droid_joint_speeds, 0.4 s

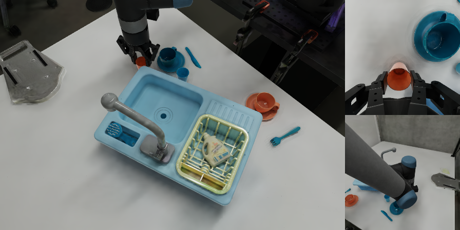R joints -219 -49 109 -149 -90 111, 535 -258 56, 0 0 -100, -50 87 0, 38. Camera 795 203 685, -29 -34 -89, -74 67 -2

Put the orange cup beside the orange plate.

[0.00, -0.10, 0.00, 0.10, 0.00, 0.00, 1.00]
